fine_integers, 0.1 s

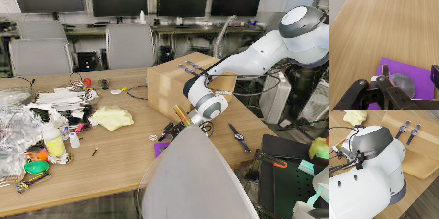R 603 -89 39, 60 54 -59, 74 -66 15, 55. Camera 309 544 700, 35 -76 -55, -90 -43 3
60294,-8906,3854,-23278,-11557,-12749,5462

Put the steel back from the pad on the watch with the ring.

60136,-8761,4777,-24560,-13577,-10902,5461
